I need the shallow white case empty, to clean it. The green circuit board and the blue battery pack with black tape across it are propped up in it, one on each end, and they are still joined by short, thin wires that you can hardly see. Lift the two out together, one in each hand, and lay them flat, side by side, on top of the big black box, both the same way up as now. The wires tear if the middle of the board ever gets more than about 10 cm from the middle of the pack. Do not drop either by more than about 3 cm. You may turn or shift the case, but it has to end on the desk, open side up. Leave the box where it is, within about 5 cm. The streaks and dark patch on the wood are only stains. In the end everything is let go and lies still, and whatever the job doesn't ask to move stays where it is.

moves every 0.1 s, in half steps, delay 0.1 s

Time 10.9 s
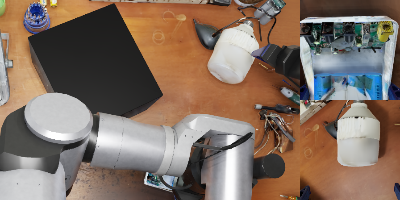C572 R595664307490587547585532459091e636639237 L562709260500600500522500598083e496626262

R499528453478524509500 L505500504500466500490
R495530451478524509500 L505500504500472500490
R495534447476526510500e521490489 L505502504499478498490
R496536444478528509500 L502502503500484500490
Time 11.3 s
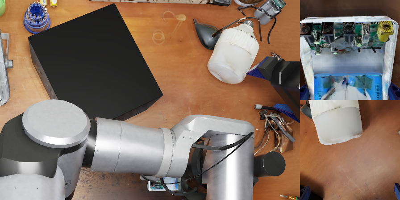C572 R594670297490594534573530438091e641636237 L563709261500600500499500600083e496628260

R493536443478528509500 L503504501500490500490
R486534440478528509500e508502479
R486534443479528508500e511500479
R483536442479528508500 L500502500500500500518
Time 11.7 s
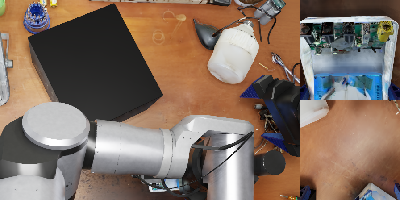C572 R592678286489597520555523420091e643636233 L563709261500600500494500600083e496629260

R479536440479528508500 L500502500500500500518
R473534441479530508500e500508474 L497488499500500500513
R470534444481530507500e505502478 L494474499
R465534448483530506500 L476460499501500494500
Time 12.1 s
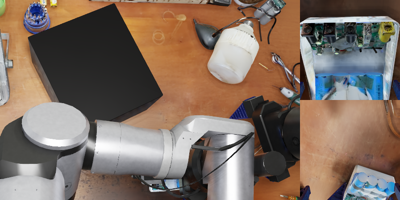C572 R587685274486599508535513407091e642638227 L563708261499600500493500600100e495629260

R463530452485528507500 L461458501502500492500
R474518469490518504500e507496493 L468470498
R480512479494512501500e519486507 L474482495500500496495e461486505
R485508488497510502500 L468488498500500496495e454488503
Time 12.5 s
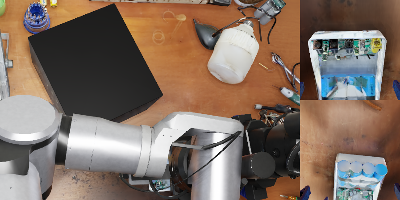C572 R580690266483599502517505402091e642640224 L557702261503600501493499600099e487627261

R483508487495510503500 L463490502500502496500
R486508490497508502500e514488510 L475490497
R490506492498506501500e523480518 L482492497
R497504495499504498500 L486494497501500497493
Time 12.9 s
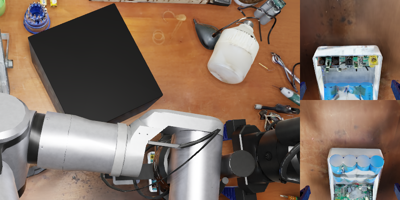C572 R577692263481598500511502401091e643638224 L551700261506600501493500600096e479625261

R491502494498504501500 L486496500501500497493
R491502496e512486516 L487496501
R493502497498504501500e518480522 L487496501501500497500
R496502498 L486496500
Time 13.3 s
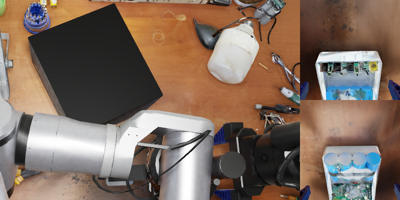C572 R576692262481598499507501400091e645636226 L548700260507600501493500600090e476625261

R493502497500504500500 L488498500
L496498500
Re506492510 L497498502
Re507490512
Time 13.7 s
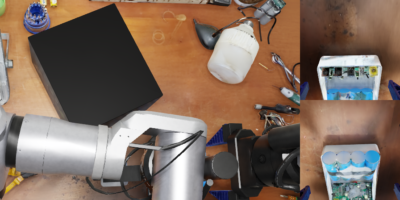C572 R575693261480598499505500400091e646635228 L547700260508600501493500600090e474624260

hold
hold
hold
hold
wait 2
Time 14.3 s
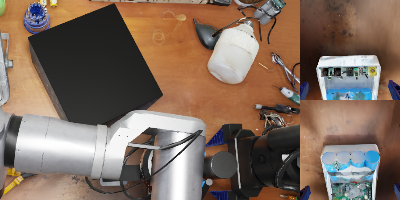C572 R575693262481598499506501400091e647634228 L547700260508600501493500600090e473624260

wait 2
R501526502 L503516501
R504552502499498498500 L506530501501500497500
R505554497 L503530498
R498542497 L502520496
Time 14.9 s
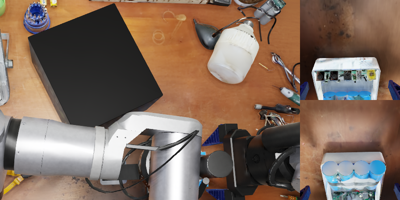C572 R575698262481598500506501400091e647635227 L547703261509600501493499600090e473625259

R495532496 L503514498
R495526496 L502512499
R499514498498500501460 L501506497498500501461
R502504499498500501460 L501502497498500501461
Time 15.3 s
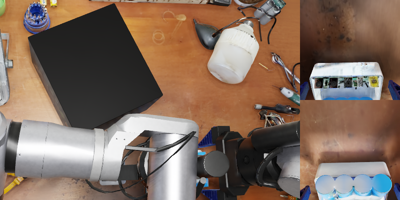C572 R574704262481598499507500400084e645636226 L547705261509600501493499600083e473626258

R502502499500502500473 L502502499500500500475
R503502501500502500480 L502502499500500500484
R502502499500500500480 L502502499500500500484
R502502499499500498480 L502502499500500500484
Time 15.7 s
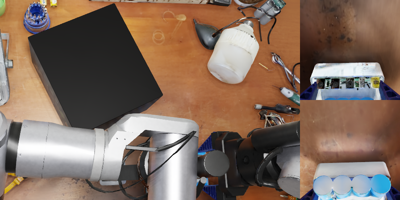C572 R574704262480598499506500400072e645636226 L547705261509600501493500600068e474626258

R502492499 L500492500
R503484501 L500482500
R499464503 L500464500
R498450504 L500450504
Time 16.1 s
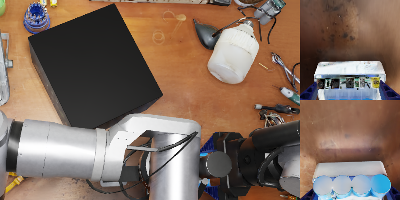C572 R575702261482598498506499400072e645636227 L547703260509600500493500600068e474626259

R496466505 L500466504
R497488502 L502488503e501504497
Le501506494
hold
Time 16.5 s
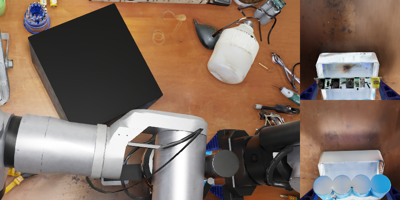C572 R574697262481598498506499400072e646635228 L547698261509600501493500600068e473624260

L503496501
L503496501
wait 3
R499460503500496504490 L501460497501496494490
R499422506499490510490 L500420496504492488490
R494400518500486514490 L494400501507488481490
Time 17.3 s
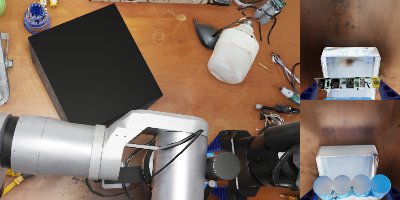C572 R574692261479598496508498400072e647634230 L548693260512599501491500600068e471623259

R492396521498484515490 L491396501507484477490
R478402537499484517490e514448571 L475402513509482473490
R465410550499482517490e504444582 L463412523509482473490
R456446558498484515490 L454448531508484476490
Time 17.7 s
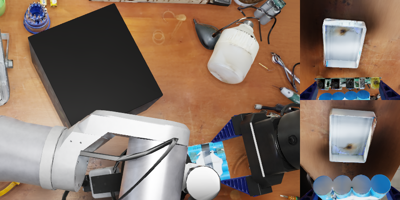C572 R571672265468594490521497402072e649627240 L544673262528596509479497598068e458617256

R450476560498488515490 L452478537508486479490e409480422
R452490551496488512490 L447492536504486483490e419480416
R451496550496488512490e467486549 L450498536504486483490
R449504551496488512490e464484548 L448506537506486482490
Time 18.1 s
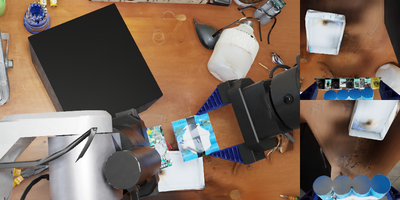C572 R561666276460590485532498405072e643624252 L535667269541589517470496595068e440611242

R451508554496490512490 L445512537504484483490
R447506552496490512490 L444512539502484485490
R447504552496490512490 L443510540503486486490
R449504551496490512490 L443510540503486486490
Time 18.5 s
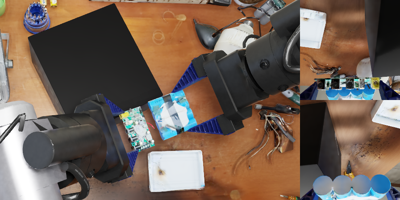C572 R551667287454586479540499408072e633622261 L526668276551582524461498592068e430602228

R449504551496492509490 L444510542503488486490
R447504552496492509490 L440512544504488488490
R448504549496492509490 L442512543504488491490
R451506550496496505490 L442514543501492494490
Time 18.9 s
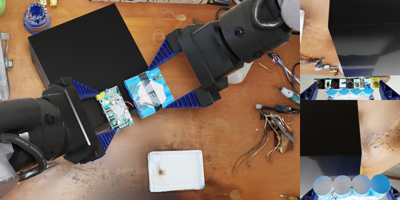C572 R540668297450582474547501412072e620620268 L516669284558576530454500589068e427595221

R448508549 L441514549501494497490
R456510539 L447516543
R468514532 L460516534
R480518522 L475518520
